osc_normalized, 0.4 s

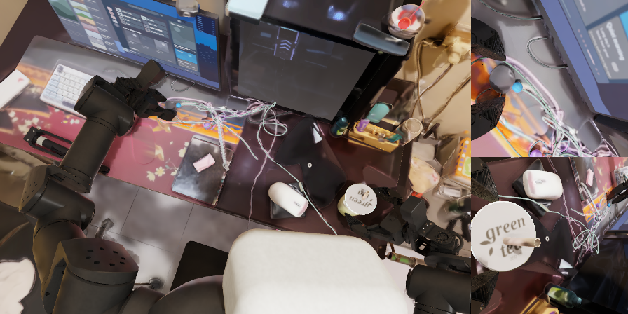R 384 -195 80, 38 66 -64, 87 -50 0, 92. L 529 420 13, 42 -30 -86, -58 -82 0, 54. Camera 104 65 1052, 30 9 -95, 30 -95 0

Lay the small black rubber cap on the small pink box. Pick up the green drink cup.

[-0.004, 0.008, -0.009, 0.001, 0.009, -0.005, -0.72, 0.003, 0.005, 0.000, 0.000, -0.003, 0.009, 0.13]
